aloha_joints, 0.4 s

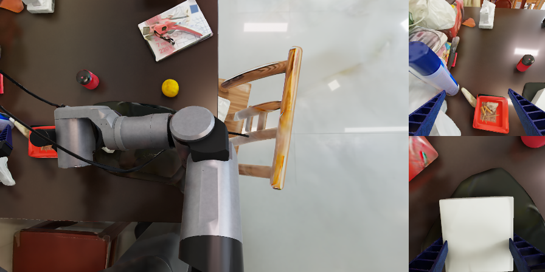R joints -62 -27 66 -90 -49 76 -50, 375 -5 22, 22 16 -96, 57 -82 0, 82. L joints -8 10 7 -138 15 84 93, 436 218 199, 80 -13 -59, -17 -99 -1, 103. Camera 187 -287 816, 9 0 -100, -33 -95 -3
[-0.138, 0.172, 0.118, -2.406, 0.268, 1.464, 1.615, 1.00, -1.090, -0.478, 1.158, -1.579, -0.854, 1.324, -0.878, 0.80]

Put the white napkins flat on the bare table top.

[-0.138, 0.172, 0.118, -2.406, 0.268, 1.464, 1.615, 1.00, -1.109, -0.496, 1.140, -1.608, -0.881, 1.353, -0.876, 0.41]
